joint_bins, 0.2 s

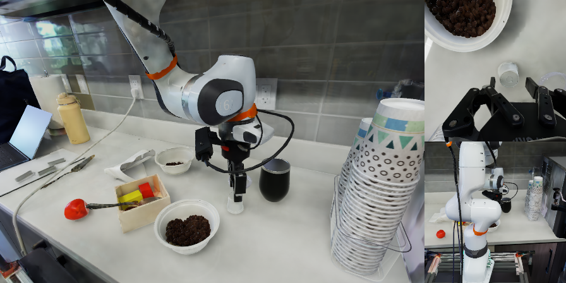R joints -6 12 -7 -139 2 150 38, 478 -117 62, -1 0 -100, 81 59 -1, 57. Camera 59 -323 425, 76 50 -41, 53 -85 -4

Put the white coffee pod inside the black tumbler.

128 131 128 128 129 131 128 176
